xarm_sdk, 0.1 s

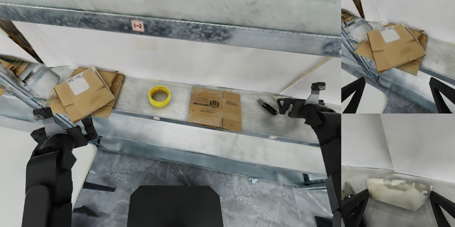R 576 -476 36, 82 -5 -57, -6 -100 -1, 93. L 428 333 138, 86 24 -45, 27 -96 0, 99. Base. Camera 217 23 565, 49 1 -87, 0 -100 0
right.set_servo_cartesian([575.6, -476.0, 36.2, -179.3, -55.4, -4.3])
right.set_gripper_position(789)
left.set_servo_cartesian([427.7, 333.1, 138.3, -180.0, -63.2, 15.6])
left.set_gripper_position(844)
base.move(0.0, 0.0, 0.0)

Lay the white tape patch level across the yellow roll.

right.set_servo_cartesian([576.3, -476.3, 39.1, -179.4, -55.7, -4.2])
right.set_gripper_position(681)
left.set_servo_cartesian([427.8, 333.0, 138.4, -179.9, -63.2, 15.5])
left.set_gripper_position(843)
base.move(-0.3, 0.0, 0.0)
